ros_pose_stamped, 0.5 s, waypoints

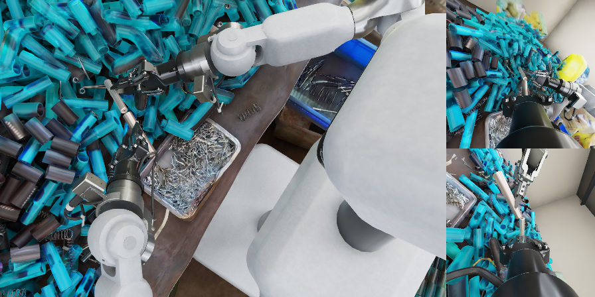R 524 -25 189, 69 64 -35, 44 2 90, 16. L 428 26 214, 50 -63 -59, -34 -77 53, 21. Camera 141 104 1095, 11 -16 -98, -84 -55 0
right_pose: {position: {x: 0.5241, y: -0.0255, z: 0.1886}, orientation: {x: 0.434, y: 0.697, z: 0.550, w: 0.151}}
right_gripper: {position: 0.0165}
left_pose: {position: {x: 0.4279, y: 0.0258, z: 0.2137}, orientation: {x: 0.889, y: -0.079, z: 0.309, w: 0.328}}
left_gripper: {position: 0.0213}

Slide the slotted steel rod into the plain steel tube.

right_pose: {position: {x: 0.5131, y: -0.0218, z: 0.1824}, orientation: {x: 0.432, y: 0.698, z: 0.550, w: 0.151}}
right_gripper: {position: 0.0000}
left_pose: {position: {x: 0.4274, y: 0.0255, z: 0.2139}, orientation: {x: 0.889, y: -0.080, z: 0.309, w: 0.329}}
left_gripper: {position: 0.0000}
